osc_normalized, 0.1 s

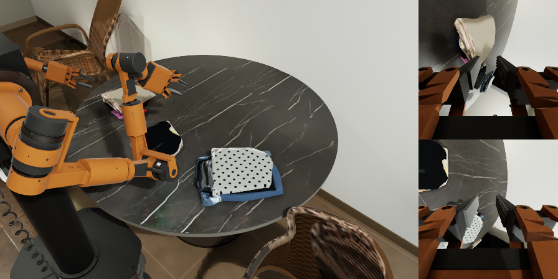R 537 -143 363, 75 9 -66, 66 -9 74, 32. L 440 430 156, 69 -60 -40, 49 -1 87, 29. Camera -84 -955 1053, 50 54 -68, 73 -68 0

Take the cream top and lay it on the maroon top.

[0.000, 0.000, 0.000, 0.000, 0.000, 0.000, 0.07, -0.009, 0.004, 0.036, 0.000, 0.000, 0.000, 0.13]
